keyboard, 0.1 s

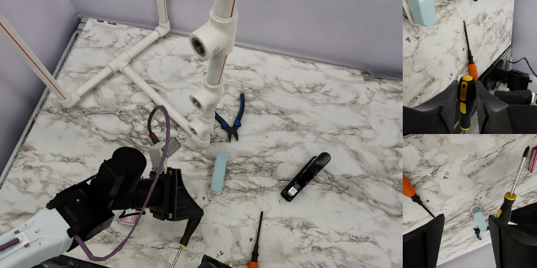R 37 608 -31, -30 94 14, -87 -33 38, 60. L -10 624 88, 85 51 13, 53 -82 -24, 24. Camera 746, 1 92 38, 100 -1 0

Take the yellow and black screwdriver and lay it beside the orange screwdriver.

R> a7 f2 w7 i1 e1 j2 x1 L> x24
